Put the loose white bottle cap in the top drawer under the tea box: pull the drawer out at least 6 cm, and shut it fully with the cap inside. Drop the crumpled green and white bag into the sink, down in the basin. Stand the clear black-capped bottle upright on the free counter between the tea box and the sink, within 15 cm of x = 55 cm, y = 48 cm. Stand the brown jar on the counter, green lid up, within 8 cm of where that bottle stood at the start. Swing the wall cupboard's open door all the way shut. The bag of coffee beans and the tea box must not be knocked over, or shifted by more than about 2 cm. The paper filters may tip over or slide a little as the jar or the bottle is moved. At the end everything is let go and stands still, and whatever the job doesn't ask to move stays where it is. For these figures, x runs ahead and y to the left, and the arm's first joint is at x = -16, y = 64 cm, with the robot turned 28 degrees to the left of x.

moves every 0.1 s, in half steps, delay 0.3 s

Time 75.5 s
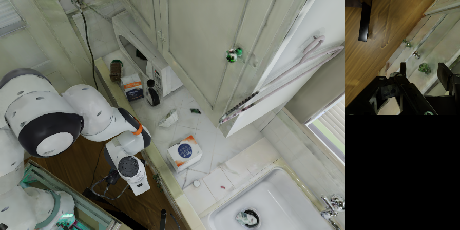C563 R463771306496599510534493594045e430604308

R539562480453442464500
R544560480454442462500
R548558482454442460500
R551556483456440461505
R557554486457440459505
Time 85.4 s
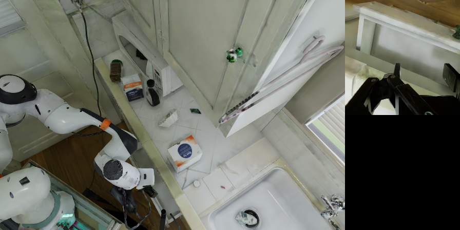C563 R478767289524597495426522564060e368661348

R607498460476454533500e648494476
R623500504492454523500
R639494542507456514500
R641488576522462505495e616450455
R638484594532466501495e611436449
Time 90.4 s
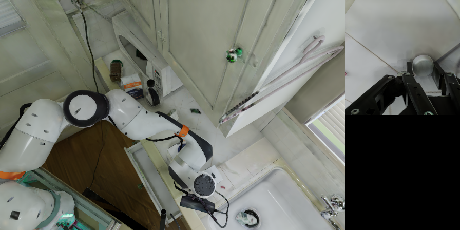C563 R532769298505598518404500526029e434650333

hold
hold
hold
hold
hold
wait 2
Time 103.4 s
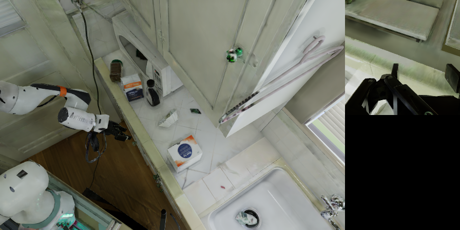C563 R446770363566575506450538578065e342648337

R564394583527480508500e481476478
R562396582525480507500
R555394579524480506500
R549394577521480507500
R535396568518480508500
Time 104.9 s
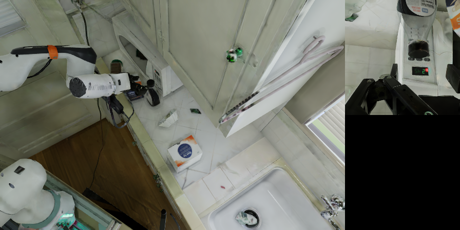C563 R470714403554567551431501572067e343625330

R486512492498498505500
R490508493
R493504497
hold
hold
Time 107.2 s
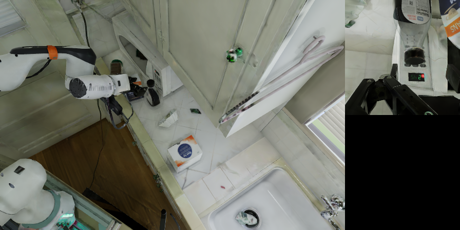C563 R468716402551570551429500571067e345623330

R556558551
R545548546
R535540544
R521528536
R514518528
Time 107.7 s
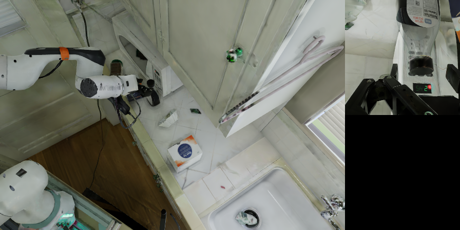C563 R474724406550571550429501570067e349630336

R508510521
R505506518505500502500
R504506515505502502460
R504506515505502502460
R506506511505502502460
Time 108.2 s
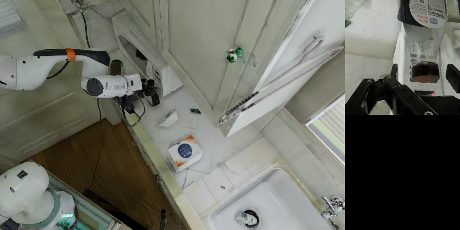C563 R477728409551570550428503570067e352635339

R505506509504502502460
R503504503502500501460
R502504501500500500460
R500504500499500502460
R498504499499500502460
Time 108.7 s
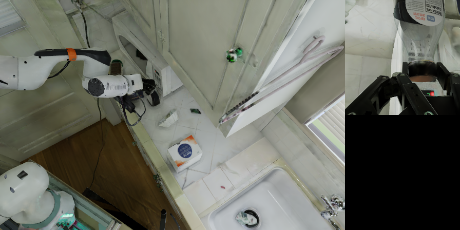C563 R478728411551570551429501570040e352636340

R498504499
R498504499
R498504499
R496504498
R496504498
R496504498
R496504498
R496504498
R496504498
R496504498
R497504497
R497504497
R503488493
R509472489
R513452482
R515432476
R513412471
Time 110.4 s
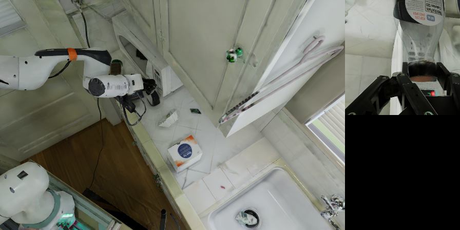C563 R478728411551569551429500570040e352636340

R507394470501502503490
R499386469
R490384467502500505490
R490386463503502503490
R494388456503506503490
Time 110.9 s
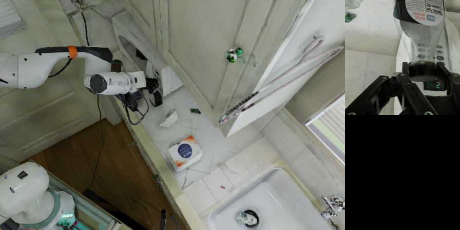C563 R482721409551571549429503570040e353632339

R504388443506512501490e511388435
R515388432507516499490
R531392415511526494490
R543396403517532492490
R557408387516538489490
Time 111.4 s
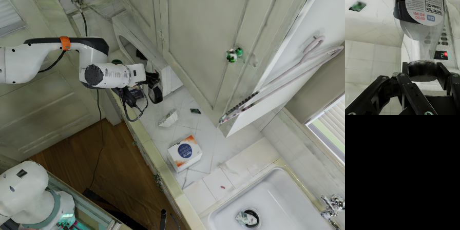C563 R484706404552571547431502572040e354620334

R563418377516542488490
R565430369515542487490
R563438364511542485490
R561446359507540485490
R562450357503538484490
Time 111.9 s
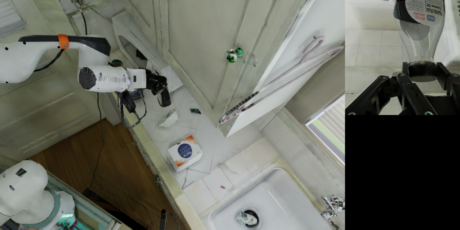C563 R495692388564565541447499585040e355613330

R563454353500536485490
R564456351496536485490
R565458349494534484490
R562458350492534483490
R562456350492534483490
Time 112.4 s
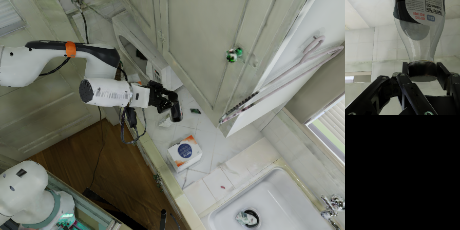C563 R506688364575561527467500594040e357613330

R560456350490534483490
R560454350490534483490
R559454349490534483490
R558454351490534483490
R558454351490534483490
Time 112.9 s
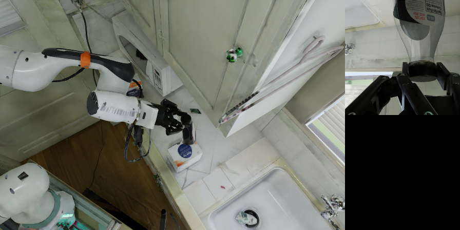C563 R517687341580558511484504599040e363615334

R560462356489532484490
R561470363490532487490e566544534
R565496384493528490490e578546531
R568520406496526494490
R566546444500518500490
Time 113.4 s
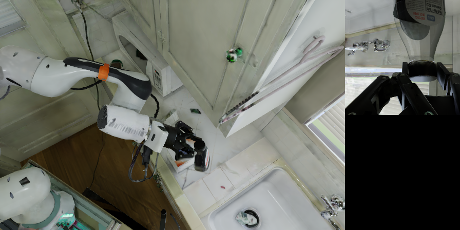C563 R529685312583555491505510599040e375621340

R562562473505514504490
R554568502508508506490
R546568520510504507490
R541564531511502509490
R537564534511500509490
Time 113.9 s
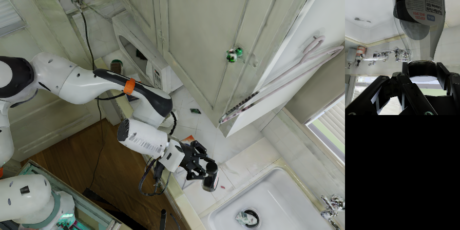C563 R538695297580557480517510598040e390627344

R537562534511500509490e550518496
R538560532509500509490
R533552524506500505490
R530544516504500502490
R525528509
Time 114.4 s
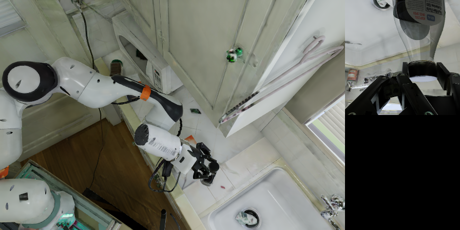C563 R544717303572568486516502599040e402632344

R521516503
R516496503499502493490
R508498501
R505498502
R504498502
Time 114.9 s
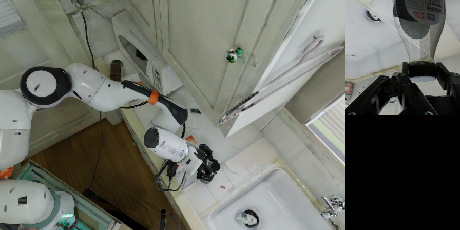C563 R548727306569571489516500599040e408637344

R502498501499502497527
R502498501499502497527
R502498501499502497527
R502492501500500496520
R504486500498500495511
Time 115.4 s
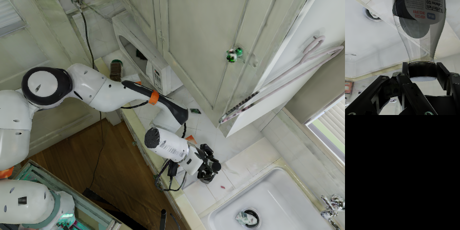C563 R548728306570571489516500599044e408638344

R504484500
R503482499
R503486499
R501488498
R498492499
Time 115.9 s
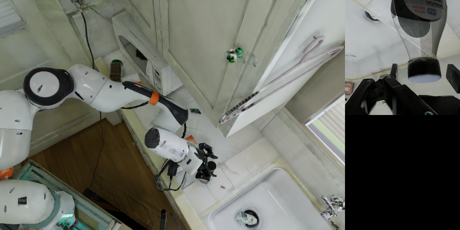C563 R548729306570571488517500599068e408639345

R497496501
R495498502
R495500502
R496500500
R496500498
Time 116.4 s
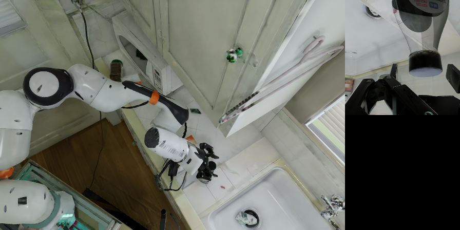C563 R549727306571569488516501599068e408639344

R495500496
R495500496
R495500496
hold
hold
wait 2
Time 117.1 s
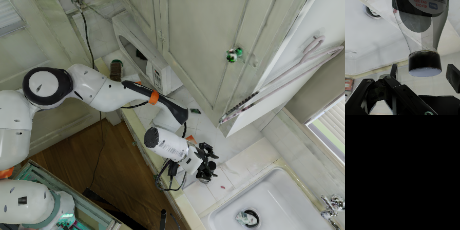C563 R549727306571569488516501599068e408639345

hold
R489486504
R480470506
R458450516501498503500
R439434528502496505500
R424448558500488515500
R415468583500480524500
R407496616502470536508
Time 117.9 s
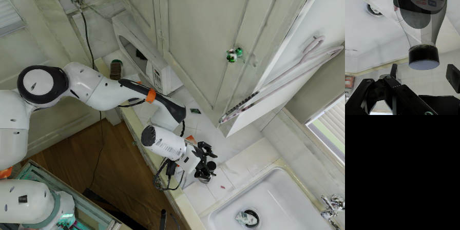C563 R546723307572568487516502599068e404636344

R400514635501464542508
R396524651499460546510
R391528657499458546500
R388522654498458543507e464432458
R388512649496458540500e465442460
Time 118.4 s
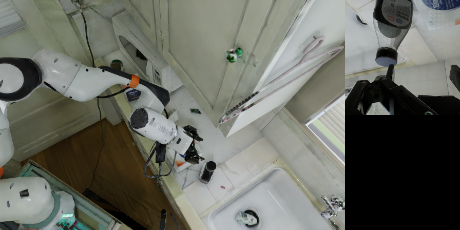C563 R534718321564577494501507600076e395621340

R388498643493460534500
R388488638493460530500
R389474637492460523500
R389464637492460518500
R390458635491460516500e459462464
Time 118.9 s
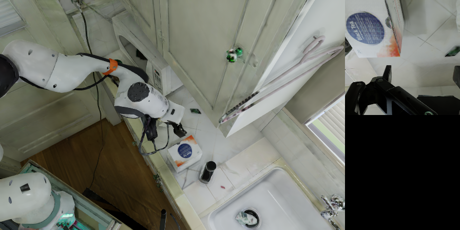C563 R514722351542590507469507595083e386611335

R390454633490462513500e465464465
R391452631490462513500
R392448629491462511500
R394446630489460510500
R396448631489460510500
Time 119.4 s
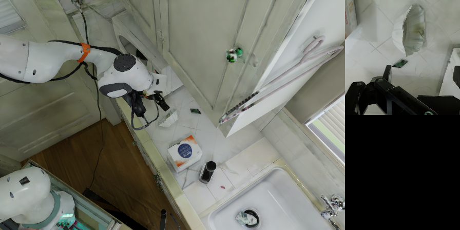C563 R489717380528595512440508580083e375605329

R396448631487462510500e500492491
R398450630488462508500e509496500
R396458631488462508500
R395466633487462510500
R399488633486462507500
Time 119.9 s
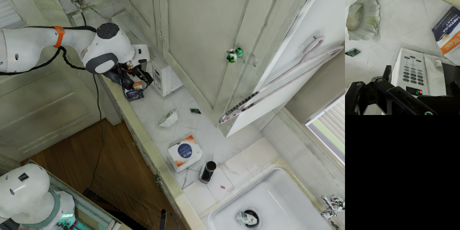C563 R469710403519597514421507561083e370602325

R406512631486460507500
R419548622486460502500e531566564
R430580613485462500500e532584576
R442610601484464497500
R450628594484466497500
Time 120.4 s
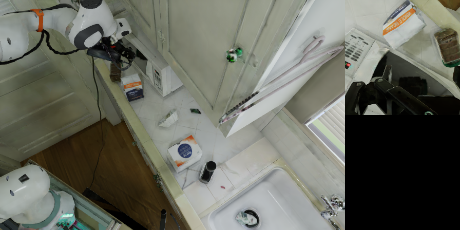C563 R443704430507599515406501533083e371605328

R456640590486468498500
R456646590487468499500
R457642586489470500500
R456636583490472502500
R466612570492480503500
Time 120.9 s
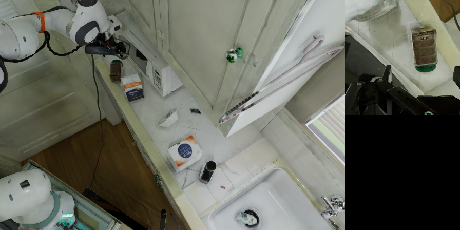C563 R428721447502599511400501510083e374618338

R477590557494486504500
R491560540495492502500
R498538523
R502526514
R503520508
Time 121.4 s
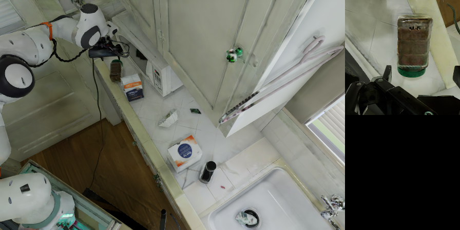C563 R420738458501600508400501494083e378635346

R503522503
R504524502
R504522502
R501516503
R498506504
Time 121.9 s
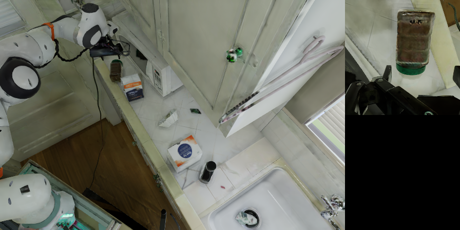C563 R419741460500600508400501492083e380639348

R497498503
R497494503
R498494499
R502498496
R502500495
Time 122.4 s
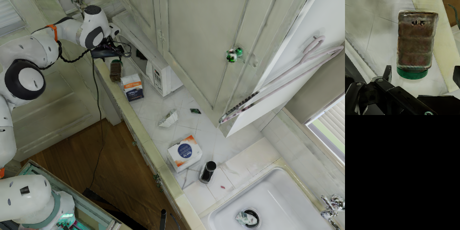C563 R420744461499600506400500492083e381642349

R502500495
R502500495
R502500495
R502500495
R501500494
R500500496
R500498496
R500498496
hold
hold
R498496499
R498496499
R498496499
R501496498
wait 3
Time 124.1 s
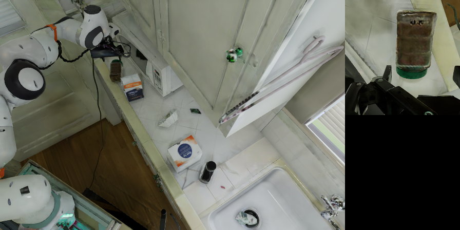C563 R419743461499600506400500493083e381642349

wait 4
R502516505
R505530509503500499500
R507558514504500500500
R509586519506500501500
R508596521506500501500
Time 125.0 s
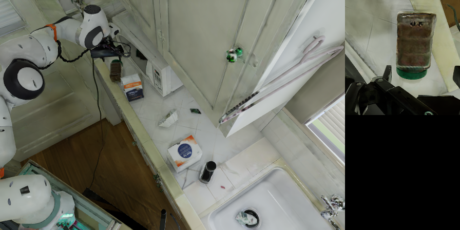C563 R419743460499600506400500493083e381642349

R506594525505500502500
R505578528505500502500
R501564533507500503500
R498544534506502505500
R497528531506502505500
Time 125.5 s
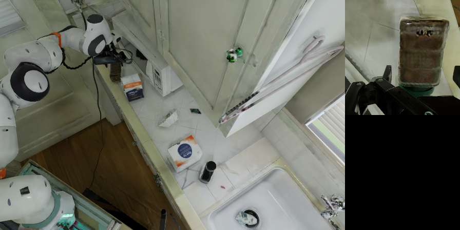C563 R421755459501600506400502493083e382647350

R495518531506504505500
R495514526506504507500
R496514524506504507500
R495516522506504507500
R495512522505502504460
